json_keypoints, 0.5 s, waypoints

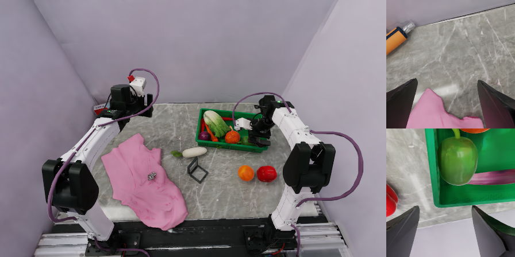R 402 -334 126, 16 14 -98, 98 -13 14, 76. L 524 216 241, 87 -20 -45, -24 -97 -5, 85. Camera -73 5 823, 62 -3 -79, -4 -100 1
{"right": {"points": [383.3, -351.0, 242.9, 355.0, -328.2, 118.9, 448.9, -340.1, 132.1]}, "left": {"points": [419.5, 239.5, 295.1, 511.1, 164.9, 238.5, 536.7, 267.0, 243.4]}}

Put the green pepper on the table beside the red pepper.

{"right": {"points": [432.5, -334.4, 247.2, 393.1, -313.6, 126.0, 487.0, -328.6, 130.3]}, "left": {"points": [419.5, 239.5, 295.1, 511.1, 164.8, 238.6, 536.8, 266.9, 243.5]}}
